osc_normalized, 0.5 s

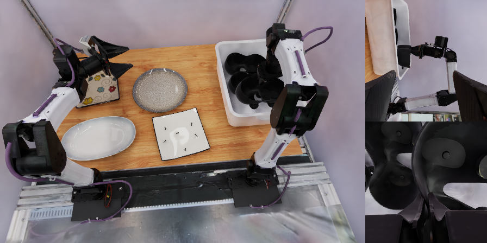R 354 -386 172, 13 -30 -94, -99 -8 -12, 7. L 395 142 314, 58 -82 -4, -2 -7 100, 76. Camera -166 -18 847, 47 -3 -88, -8 -100 -1

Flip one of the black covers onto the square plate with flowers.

[0.051, 0.176, 0.371, 0.198, -0.216, 0.232, 1.00, 0.016, -0.136, 0.008, -0.103, 0.077, -0.072, -0.72]
